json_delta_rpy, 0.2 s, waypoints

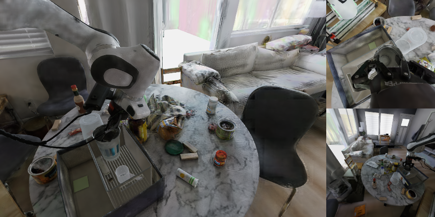R 455 -111 163, -36 38 -85, 77 64 -3, 60. Camera 238 -521 584, 66 47 -59, 58 -82 0

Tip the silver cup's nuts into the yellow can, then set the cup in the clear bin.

{"arm": {"position": {"x": 6.7, "y": -2.8, "z": -27.5}, "rotation": {"roll": 0.1, "pitch": -1.0, "yaw": 0.8}, "grip": 0.69}}
